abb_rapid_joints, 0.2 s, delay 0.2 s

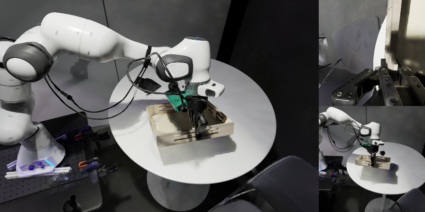R joints -9 23 -12 -88 -20 113 -4, 623 -315 203, -7 -41 -91, 13 90 -41, 15. Camera 341 -648 837, 24 61 -75, 93 -36 0
MoveAbsJ [-8.9,22.7,-12.5,-87.8,-20.5,113.5,-3.9], vmax, fine, tool0;
g_MoveTo 14.5;

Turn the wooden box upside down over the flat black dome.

MoveAbsJ [-1.9,10.5,-14.1,-104.5,-44.0,120.7,4.5], vmax, fine, tool0;
g_MoveTo 0.0;
